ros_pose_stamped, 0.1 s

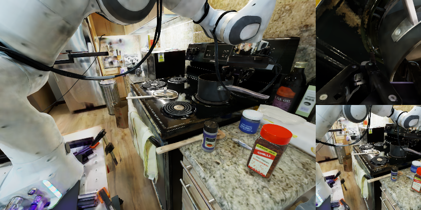R 814 2 143, 19 24 -95, -63 78 7, 37. Camera 197 -389 356, 37 81 -45, 89 -44 -7
pose: {position: {x: 0.8141, y: 0.0020, z: 0.1428}, orientation: {x: -0.324, y: 0.933, z: 0.083, w: 0.132}}
gripper: {position: 0.0375}

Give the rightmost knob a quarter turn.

pose: {position: {x: 0.8140, y: 0.0020, z: 0.1459}, orientation: {x: -0.324, y: 0.933, z: 0.080, w: 0.132}}
gripper: {position: 0.0371}
